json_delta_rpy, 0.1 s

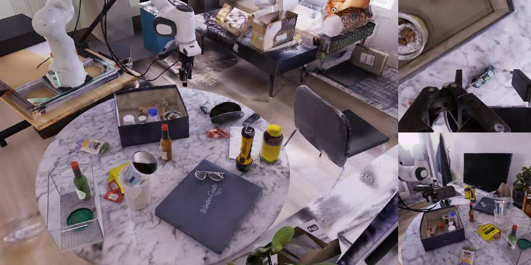R 529 299 173, 1 1 -100, -41 91 0, 65. Camera 1427 -648 972, -50 57 -65, 75 66 0

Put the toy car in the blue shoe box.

{"arm": {"position": {"x": 3.5, "y": 5.0, "z": 0.2}, "rotation": {"roll": 0.1, "pitch": -0.2, "yaw": -3.9}, "grip": 0.66}}
